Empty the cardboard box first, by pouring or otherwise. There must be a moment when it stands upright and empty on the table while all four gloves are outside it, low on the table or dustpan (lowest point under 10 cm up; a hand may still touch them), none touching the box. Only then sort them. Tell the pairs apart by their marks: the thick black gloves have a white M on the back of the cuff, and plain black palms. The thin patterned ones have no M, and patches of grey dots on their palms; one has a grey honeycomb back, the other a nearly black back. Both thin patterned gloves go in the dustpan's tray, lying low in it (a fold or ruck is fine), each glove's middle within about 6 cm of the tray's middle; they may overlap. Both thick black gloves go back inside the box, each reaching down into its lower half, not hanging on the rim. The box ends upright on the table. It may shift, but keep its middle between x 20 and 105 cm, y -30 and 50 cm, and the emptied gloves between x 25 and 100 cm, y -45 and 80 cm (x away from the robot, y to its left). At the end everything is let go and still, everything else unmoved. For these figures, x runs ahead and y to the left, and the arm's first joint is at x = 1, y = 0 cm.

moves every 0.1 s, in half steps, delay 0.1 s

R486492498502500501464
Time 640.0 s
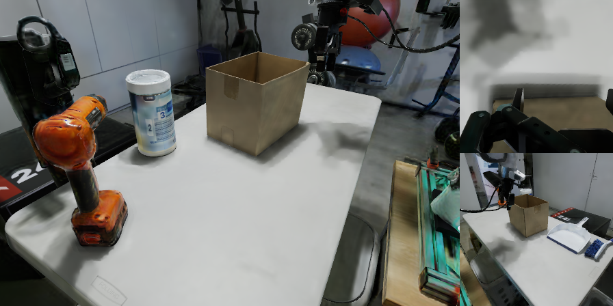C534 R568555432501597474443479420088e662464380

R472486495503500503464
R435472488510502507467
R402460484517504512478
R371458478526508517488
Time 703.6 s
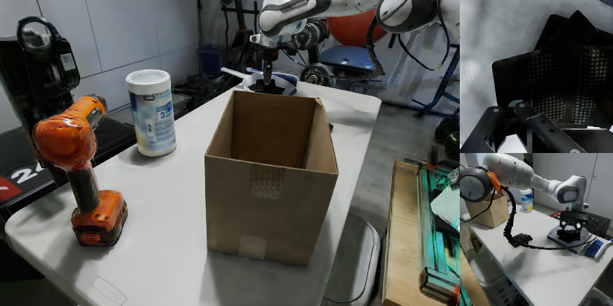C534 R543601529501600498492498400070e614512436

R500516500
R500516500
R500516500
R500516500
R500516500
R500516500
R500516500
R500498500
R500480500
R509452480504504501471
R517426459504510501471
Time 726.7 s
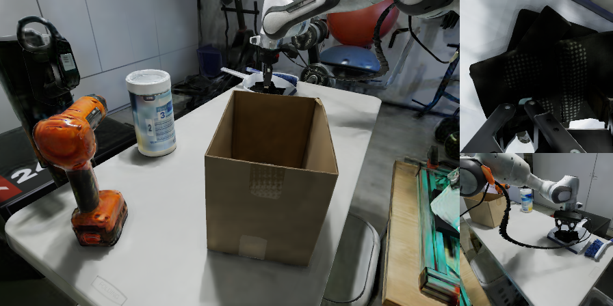C534 R542601521500600499491499400055e619504434

hold
hold
hold
hold
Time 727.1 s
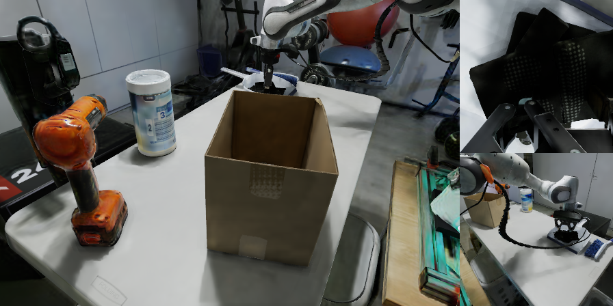C534 R542601521500600499491499400055e619503434

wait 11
R497492501
R497484501
R497464501
R498446499
R501422496
R504404493
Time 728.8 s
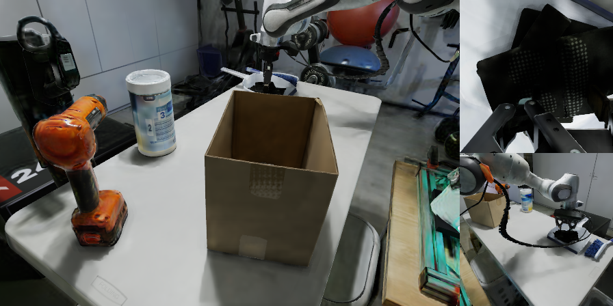C534 R541597522500600500491500400055e619502433

R508390488
R512384483
R522384471498498499533
R529386463498498499533
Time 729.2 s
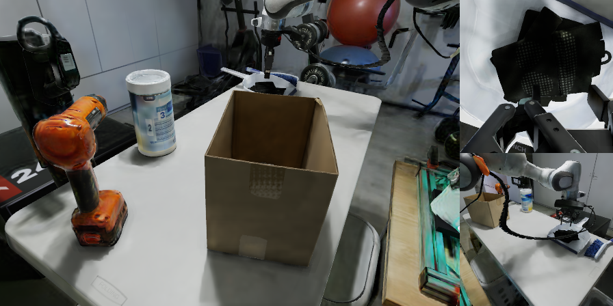C534 R541581522499600501490501400058e621498431

R541394450497496497530
R553400439497496497520
R555420438497496497510
R554436442497496497500
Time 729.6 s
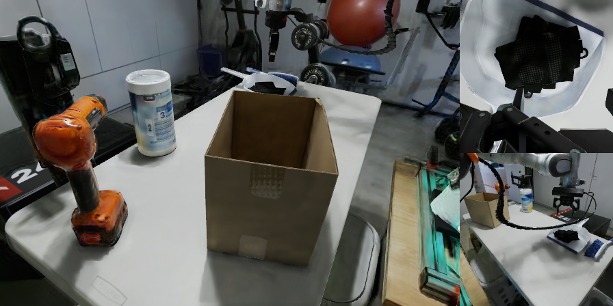C534 R544566517499600502490502400088e624491426

R546462454495496496500
R536482465495496496500
R529496476494496498500
R523502482
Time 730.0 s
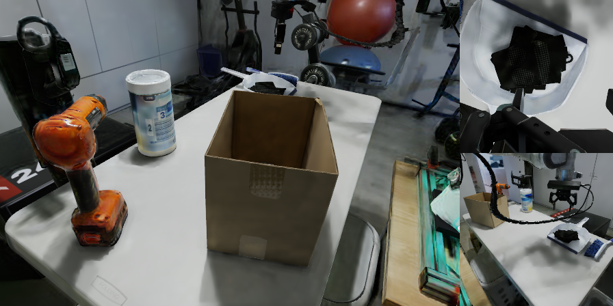C534 R547561513499600501490501400088e627486422

R521500486
R519496487
R514494488
R510494488
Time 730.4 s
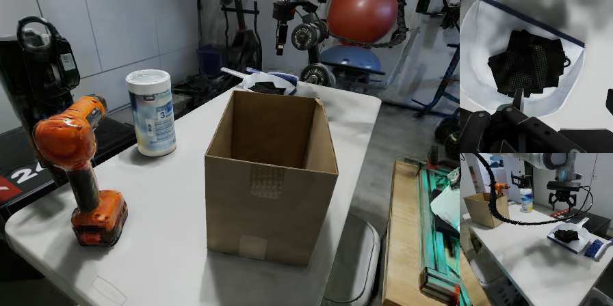C534 R549562513500600500491500400088e628485422

R505496491
R502498494
hold
hold
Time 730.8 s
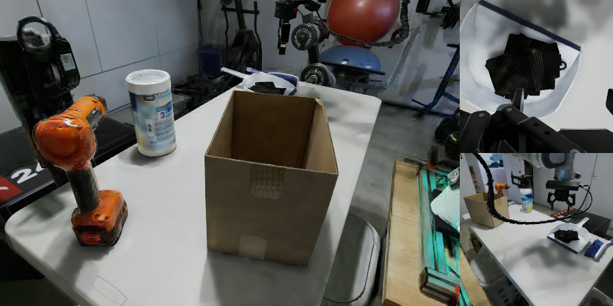C534 R550561511500600499492499400088e629484421

R497502503
R497502503
R497502503
R497502503
R497502503
R497502503
R497502503
R497502503
R497502503
R497502503
R497502503
R496500505
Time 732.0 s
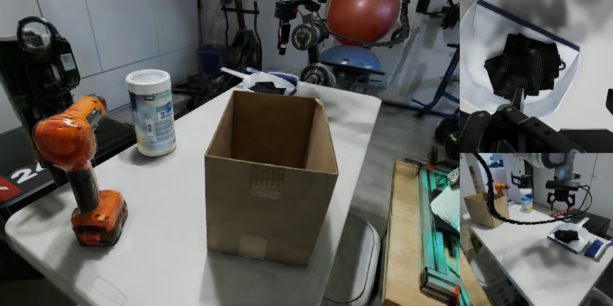C534 R550561511500600499492499400088e629484421

R496500505
R496498505
R497498503
R499498504
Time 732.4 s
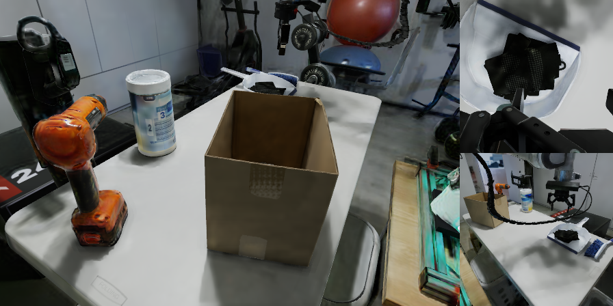C534 R550561511500600499492499400088e629484421

hold
hold
hold
hold
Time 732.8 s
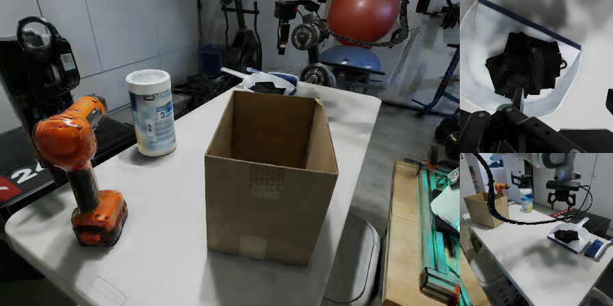C534 R550561512500600499492499400088e629484421

hold
hold
hold
hold
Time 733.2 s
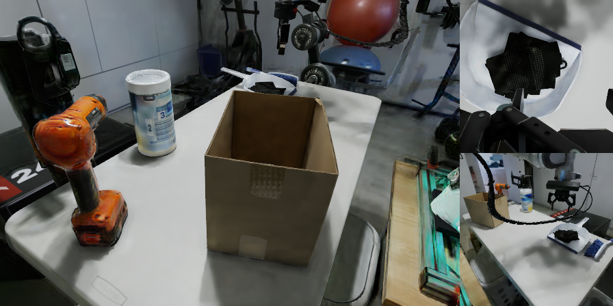C534 R550561512500600499492499400088e629484421

hold
hold
hold
hold
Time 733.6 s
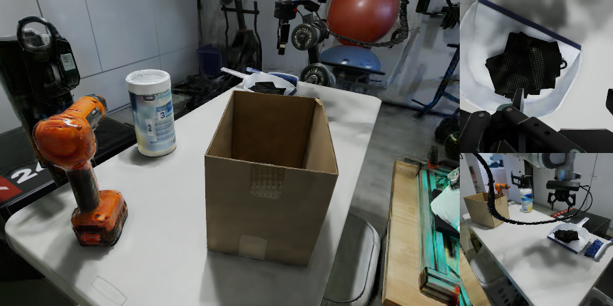C534 R550561512500600499492499400088e629484421

hold
hold
hold
hold
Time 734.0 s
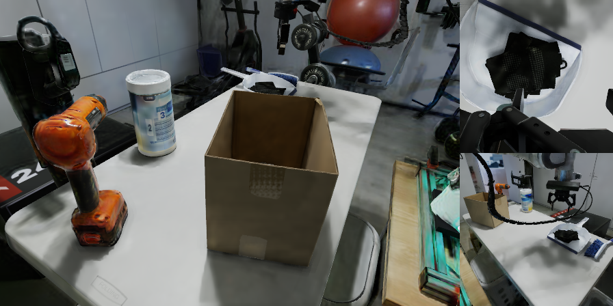C534 R550561512500600499492499400088e629484421

done
